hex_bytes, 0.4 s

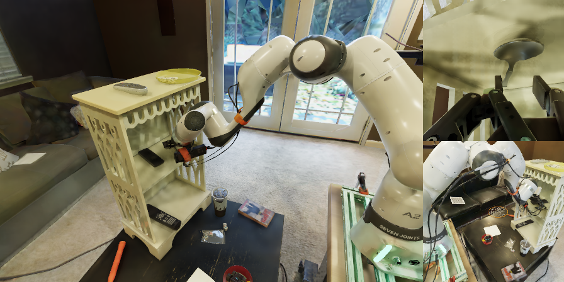R -194 531 837, -38 67 63, -86 -1 -50, 37. Camera 964, -2 52 85, 100 3 0

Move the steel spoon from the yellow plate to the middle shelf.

A5B8064267F37F78082C1
